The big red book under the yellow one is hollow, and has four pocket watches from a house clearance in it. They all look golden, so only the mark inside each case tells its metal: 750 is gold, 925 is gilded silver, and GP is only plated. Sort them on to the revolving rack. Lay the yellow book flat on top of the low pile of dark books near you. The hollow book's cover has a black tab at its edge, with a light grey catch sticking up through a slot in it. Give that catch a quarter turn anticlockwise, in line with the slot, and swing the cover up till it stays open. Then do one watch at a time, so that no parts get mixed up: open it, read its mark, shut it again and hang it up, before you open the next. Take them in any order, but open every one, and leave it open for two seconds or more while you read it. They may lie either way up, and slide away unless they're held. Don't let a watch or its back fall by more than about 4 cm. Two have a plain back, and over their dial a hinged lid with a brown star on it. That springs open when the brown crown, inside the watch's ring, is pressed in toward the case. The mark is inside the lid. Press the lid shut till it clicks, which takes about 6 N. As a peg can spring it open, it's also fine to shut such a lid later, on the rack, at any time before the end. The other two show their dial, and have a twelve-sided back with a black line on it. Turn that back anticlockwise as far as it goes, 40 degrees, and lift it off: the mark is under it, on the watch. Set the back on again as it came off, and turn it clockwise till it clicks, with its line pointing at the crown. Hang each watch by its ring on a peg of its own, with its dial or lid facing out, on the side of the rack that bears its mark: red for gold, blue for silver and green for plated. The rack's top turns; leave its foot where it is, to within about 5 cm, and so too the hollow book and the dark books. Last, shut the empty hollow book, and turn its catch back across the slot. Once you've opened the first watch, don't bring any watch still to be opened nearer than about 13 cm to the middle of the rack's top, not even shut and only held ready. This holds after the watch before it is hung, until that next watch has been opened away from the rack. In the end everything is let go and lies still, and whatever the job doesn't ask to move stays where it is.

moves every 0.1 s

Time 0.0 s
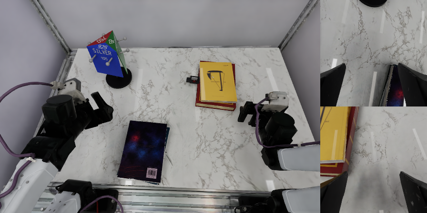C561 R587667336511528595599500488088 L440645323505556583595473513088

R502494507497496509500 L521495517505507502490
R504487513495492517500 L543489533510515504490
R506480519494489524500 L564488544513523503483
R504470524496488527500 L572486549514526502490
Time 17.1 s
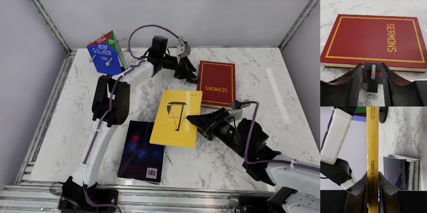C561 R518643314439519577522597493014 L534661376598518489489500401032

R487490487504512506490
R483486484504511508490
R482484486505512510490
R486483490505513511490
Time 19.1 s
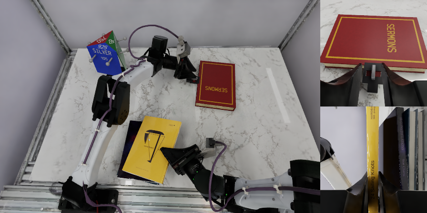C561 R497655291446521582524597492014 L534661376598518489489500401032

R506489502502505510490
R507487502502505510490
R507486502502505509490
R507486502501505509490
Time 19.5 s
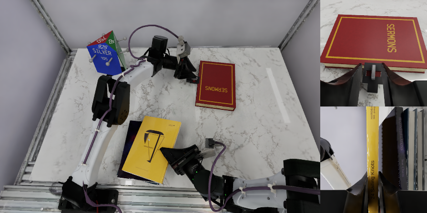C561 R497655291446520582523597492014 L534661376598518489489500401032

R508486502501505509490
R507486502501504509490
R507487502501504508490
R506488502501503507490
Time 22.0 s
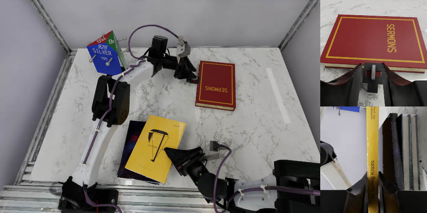C561 R500656291449518584519598491014 L534661376598518489489500401032

R498508500
R498508500500499500514
R499507500500499499505
R499507500500499499521
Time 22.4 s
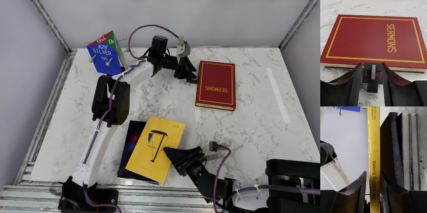C561 R500657291449516584518598492023 L534661376598518489489500401032

R500510500500499498512
R500513500499499497529
R501516499499499495519
R501517499499499495531
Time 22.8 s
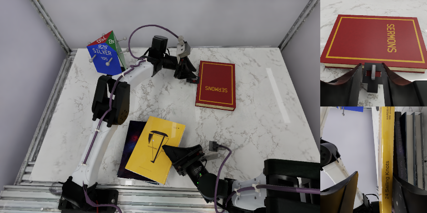C561 R499655291448514584515599492055 L534661376598518489489500401032

R501518499499499494519
R501520499499499494531
R502521499499499493518
R502522499499499492513
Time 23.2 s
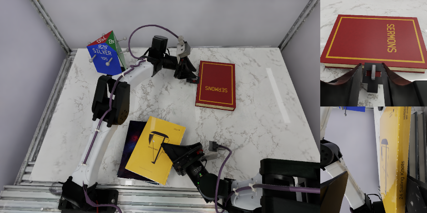C561 R499655291448513584513599493087 L534661376598518489489500401032

R502522499498499491500
R502521499498499491500
R502521499498499491500
R502521499498499491500
R502521499498499491500
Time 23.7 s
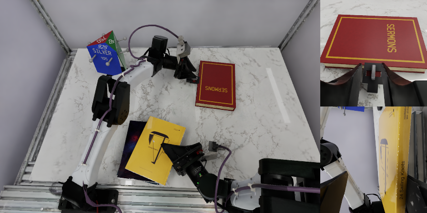C561 R499656291448514584514599492088 L534661376598518489489500401032

R502519499499499492500
R503515500499500494500
R502510500500500496500
R502506500500500497500
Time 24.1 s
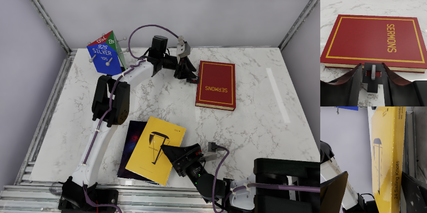C561 R499659291448517584518598492088 L534661376598518489489500401032

R502504500
R502503500
R501502500
R501502500
R501502500
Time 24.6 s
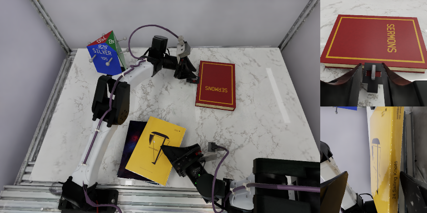C561 R499660291448517584519598492088 L534661376598518489489500401032

hold
hold
R510503500498496493500
R518505501496493486500
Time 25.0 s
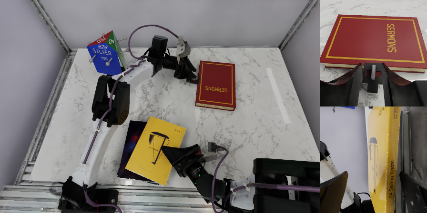C561 R500661291447519583521597492088 L534661376598518489489500401032

R522502502495490483500
R520496503494488484500
R513500503494486484500
R510507502494484481500
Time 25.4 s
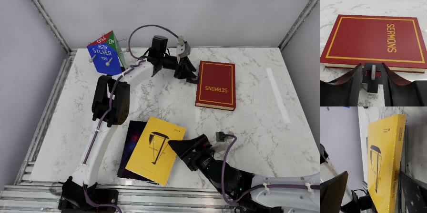C561 R507657294444529578534593490088 L534661376598518489489500401032

R506503500494485481500
R501492499495486483500
R494477498496488486500
R494473498497489487500
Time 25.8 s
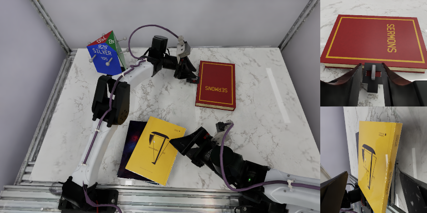C561 R509655295442542570550586490088 L534661376598518489489500401032

R495485498496492487500
R498496498495494488500
R492495502498497494500
R484485506502499502500
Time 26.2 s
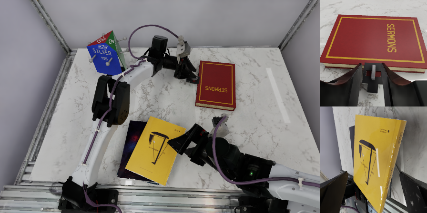C561 R509656294443552564560579489088 L534661376598518489489500401032

R478480509503501506500
R475476511504502508500
R473471514504503509500
R471469515505503510500
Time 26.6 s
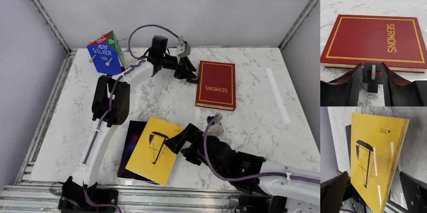C561 R506658295444554563562577489088 L534661376598518489489500401032

R471469515505503510500
R471471515505503510500
R469469515505503511500
R468467515505503511500
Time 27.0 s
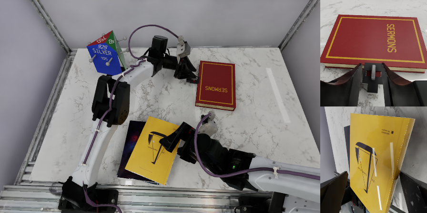C561 R502660296446556562564576488088 L534661376598518489489500401032

R467464516505503512500
R466462515506503513500
R470462514506503513500
R475465512505503512500
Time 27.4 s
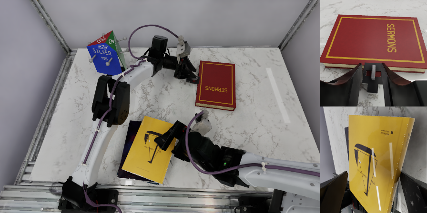C561 R498660298446557562565575488088 L534661376598518489489500401032

R479468511505503512500
R480471510504503511500
R481474510504503511500
R482476509503503510500
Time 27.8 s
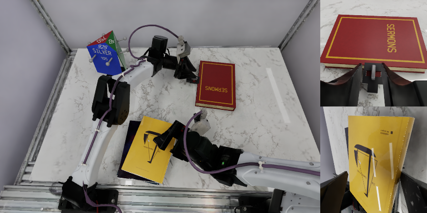C561 R497660298446557562565575488088 L534661376598518489489500401032

R483477509503503509500
R484476508503503509500
R484475508504502509500
R485475508504502509500
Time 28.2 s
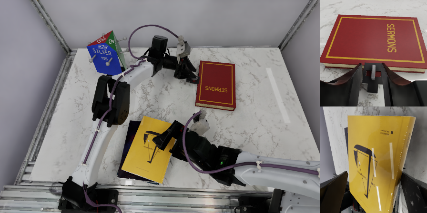C561 R496661298446557562565575488088 L534661376598518489489500401032

R485475508504503509500
R485475508504503509500
R485474508504503509500
R486475508504502509500
R487476507503502509500
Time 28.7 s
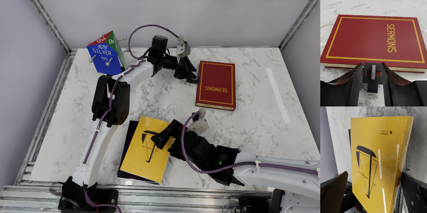C561 R495659299446555564563577488088 L534661376598518489489500401032

R491481506503501507500
R495488504502501505500
R498494501
R500497500
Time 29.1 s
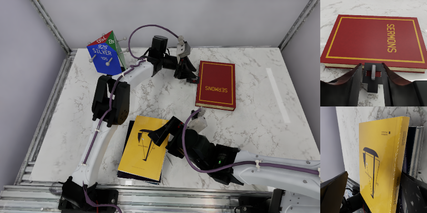C561 R493655301444550566559580489088 L534661376598518489489500401032

hold
hold
hold
R519495499498498496500
R536490499496496493500
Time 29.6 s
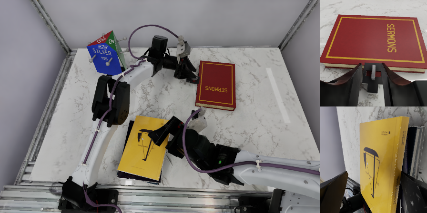C561 R493653300443550565558580489088 L534661376598518489489500401032

R549488512499494488500
R555495525503491483500
R560511530504489475500
R563525527502487468500
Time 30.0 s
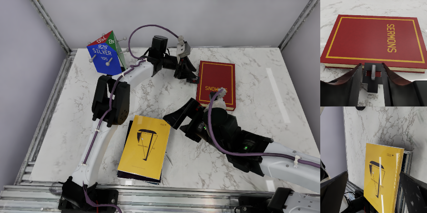C561 R508643313446548570562578495088 L534661376598518489489500401032

R565525523501486466500
R566517522501485466500
R564516523500485467500
R563520523499485466500
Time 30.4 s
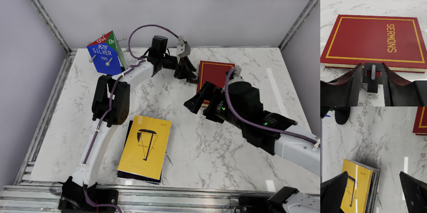C561 R525642325455554572578563502088 L534661376598518489489500401032

R559526526498485466500
R556533529497486466500
R552534539499487467500
R550531546501489468500
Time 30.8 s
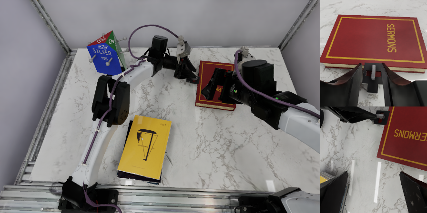C561 R542642339468559574592539509088 L534661376598518489489500401032

R547530552502490469500
R544530556503491469500
R535533551502491473500
R529536546502492476500
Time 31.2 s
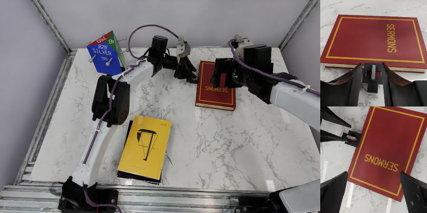C561 R555648360480562576598511517088 L534661376598518489489500401032

R520548522497494483500
R514557502493495488500
R510548491491497492500
R509539487491498495500
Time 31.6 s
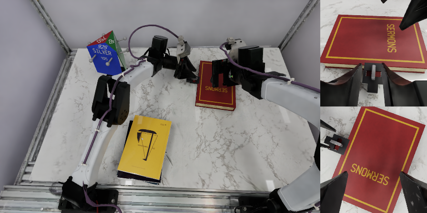C561 R557655366483562576598502521088 L534661376598518489489500401032

R509533485491498496500
R509531485491498496500
R509532484491499496500
R509533483490499496500
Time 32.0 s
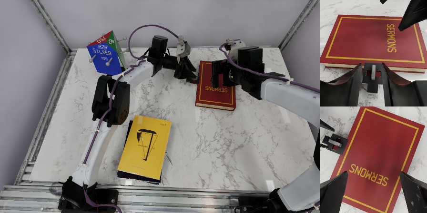C561 R557657365483562576598501521088 L534661376598518489489500401032

R508530484491499497500
R505522489493499498500
R502511493495499499500
R500504496
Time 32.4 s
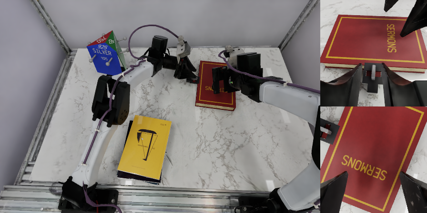C561 R560663362485568572598500521088 L534661376598518489489500401032

R499500497
hold
R498498500
R498497501
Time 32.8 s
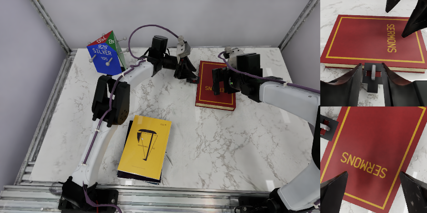C561 R560664361485569571598499521088 L534661376598518489489500401032

R498496502
R498496502
R498496503
R499496503
R499496503
R499496503
R499496503
R499496503
R499496502
R500497502
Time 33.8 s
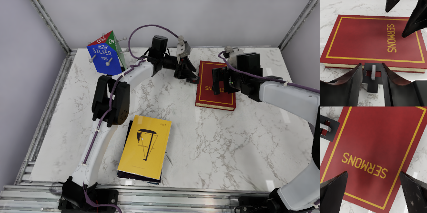C561 R559664362484569571598500522088 L534661376598518489489500401032

R500498501
hold
R501497509503499501491 L501507500501500499500
R502496518505498503491 L501514499502500499500
R505501521505498503484 L501518499
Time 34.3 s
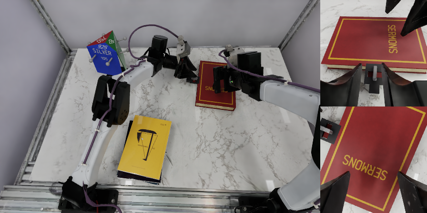C561 R559663363483568571597501522080 L534661377598517489489502401032

R509506522505499502491 L500523497499500500500
R508519508501499500493 L500523496497501501500
R506526497498499499500 L500525496496501502500
R506535482492500497500 L500526495495501502500
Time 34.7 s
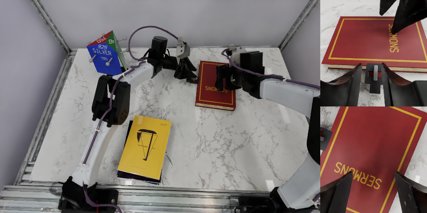C561 R562666367482567572598502522071 L534661377598516490489504401032

R510547469485501494500 L500525495495500502500
R513559455478501493500 L500525495495500502500
R515565446473501492500 L500525495496501502500
R514558450476501493500 L499526495496501502500
